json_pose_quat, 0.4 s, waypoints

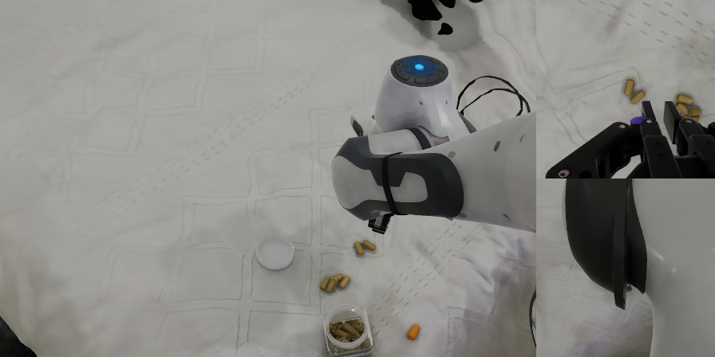R 630 -265 129, 2 -2 -100, -53 85 -3, 15. Camera 268 243 1011, 49 -37 -79, -61 -80 0
{"arm": {"position": [0.630, -0.265, 0.129], "rotation": [0.007, -0.275, 0.961, -0.013], "gripper": 0.015}}

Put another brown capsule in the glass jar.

{"arm": {"position": [0.653, -0.280, 0.090], "rotation": [-0.004, -0.325, 0.946, 0.000], "gripper": 0.016}}
